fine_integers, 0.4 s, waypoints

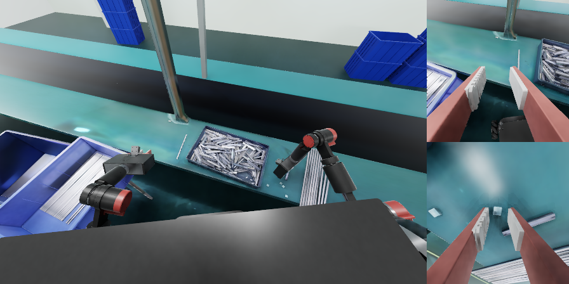R 378 -386 24, -1 0 -100, 51 -86 0, 24. L 469 263 191, 78 -8 -61, -10 -99 1, 30. Base. Head -6 54. Camera 106 -7 743, 58 -5 -81, -9 -100 0
37809,-38580,2359,-30277,-8360,150,2357,46877,26329,19090,27738,-1373,13555,3017,0,0,0,-980,9468

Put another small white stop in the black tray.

38027,-38400,1959,-30633,-6889,69,2404,46802,26424,19144,27734,-1342,13583,3044,0,0,1,-982,9456
